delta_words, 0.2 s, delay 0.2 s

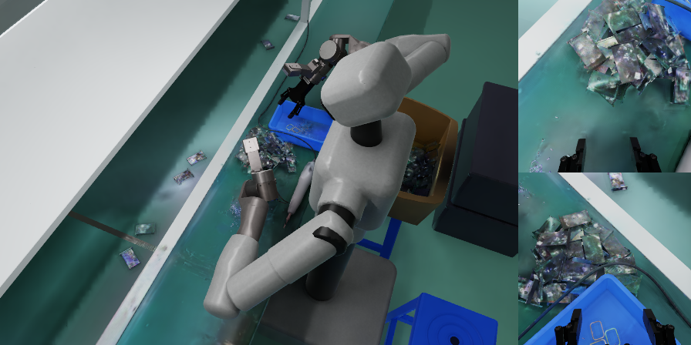R 96 1109 1078, -60 74 -30, -45 0 89, 70. L -5 1156 784, -3 79 61, 97 -11 20, 50. Camera 1236, 0 81 58, 100 0 0

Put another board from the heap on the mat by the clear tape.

R right 0 open 1 L right 22 up 4 away 78 tipaway 6 ccw 13 tipright 4 open 1
